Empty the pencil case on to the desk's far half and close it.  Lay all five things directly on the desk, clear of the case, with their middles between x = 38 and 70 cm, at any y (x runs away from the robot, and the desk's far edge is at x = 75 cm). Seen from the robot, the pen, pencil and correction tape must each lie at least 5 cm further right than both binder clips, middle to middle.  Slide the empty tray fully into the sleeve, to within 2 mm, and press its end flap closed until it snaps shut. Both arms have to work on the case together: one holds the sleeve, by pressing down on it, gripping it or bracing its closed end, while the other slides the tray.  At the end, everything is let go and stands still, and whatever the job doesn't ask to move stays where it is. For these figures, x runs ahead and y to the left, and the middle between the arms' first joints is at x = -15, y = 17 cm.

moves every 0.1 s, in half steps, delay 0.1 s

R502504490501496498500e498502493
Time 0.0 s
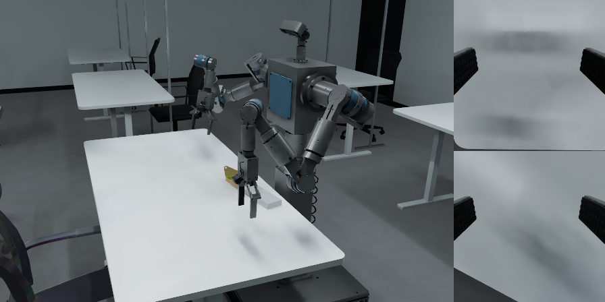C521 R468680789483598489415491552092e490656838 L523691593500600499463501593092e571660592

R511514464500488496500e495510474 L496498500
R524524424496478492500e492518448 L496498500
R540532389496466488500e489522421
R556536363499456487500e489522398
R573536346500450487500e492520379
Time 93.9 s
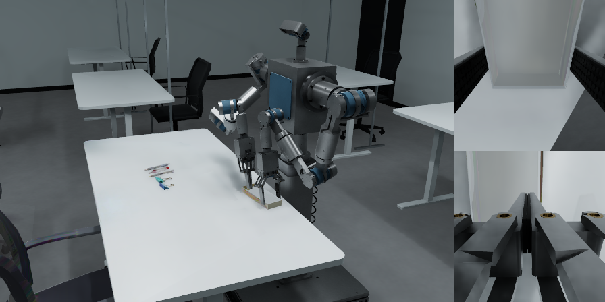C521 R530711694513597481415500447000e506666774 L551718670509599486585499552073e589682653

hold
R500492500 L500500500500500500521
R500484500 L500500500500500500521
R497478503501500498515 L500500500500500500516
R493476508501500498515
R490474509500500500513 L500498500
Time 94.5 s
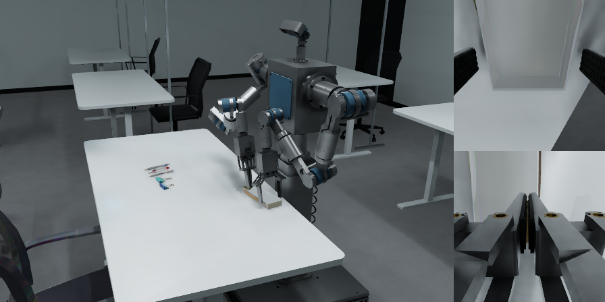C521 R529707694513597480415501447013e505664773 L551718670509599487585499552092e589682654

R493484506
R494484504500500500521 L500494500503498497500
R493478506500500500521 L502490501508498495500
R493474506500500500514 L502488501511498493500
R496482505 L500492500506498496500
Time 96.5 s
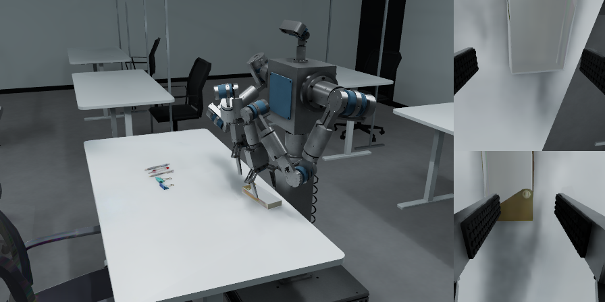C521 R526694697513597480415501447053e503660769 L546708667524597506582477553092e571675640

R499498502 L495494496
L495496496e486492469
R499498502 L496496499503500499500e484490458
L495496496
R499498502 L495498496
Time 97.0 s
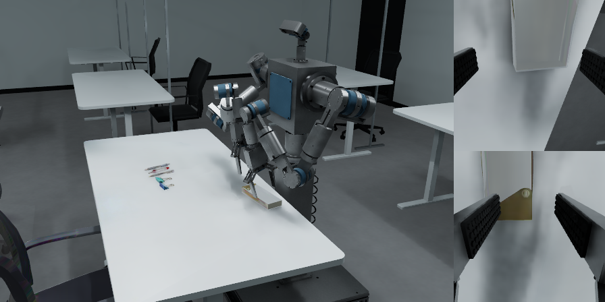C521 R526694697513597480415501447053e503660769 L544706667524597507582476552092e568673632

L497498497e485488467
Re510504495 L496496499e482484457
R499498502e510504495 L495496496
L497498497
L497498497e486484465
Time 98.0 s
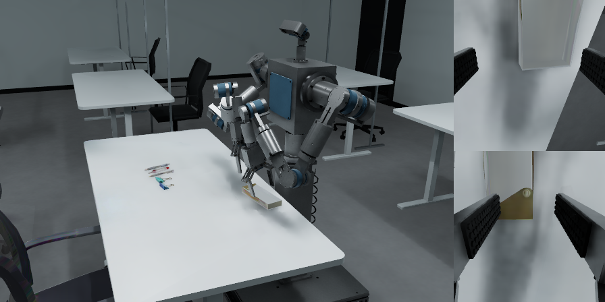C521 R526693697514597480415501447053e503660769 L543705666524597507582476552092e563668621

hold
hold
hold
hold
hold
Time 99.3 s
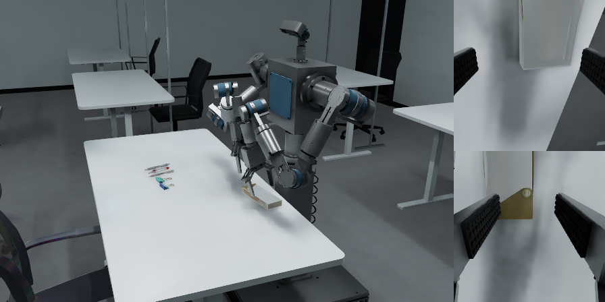C521 R526693697514597480415501447053e504660768 L542705665524597507582476553092e562667619

done
